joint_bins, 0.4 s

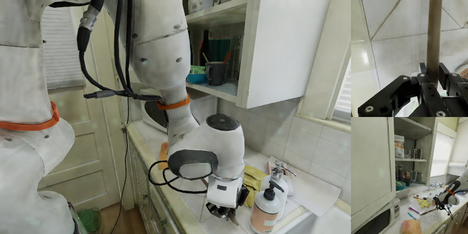R joints -46 12 20 -154 17 177 69, 407 -210 48, 21 -3 -98, 89 -40 20, 18. Camera 30 -369 530, 65 66 -38, 71 -71 -2

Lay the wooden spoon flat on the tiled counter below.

130 136 126 130 129 134 127 1
